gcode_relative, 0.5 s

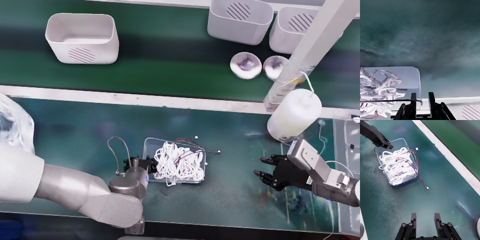R 375 -214 121, 37 67 -64, 88 -48 1, 31. L 400 100 38, 58 2 -82, -2 100 1, 21. Camera 160 10 868, 40 -1 -91, 6 -100 3

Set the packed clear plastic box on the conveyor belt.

T1 G91 G1 X0.0 Y0.0 Z0.0 A0.0 B0.0 C0.0 S30.4
T2 G91 G1 X-0.5 Y-1.7 Z-0.4 A-0.2 B0.2 C0.2 S0.0
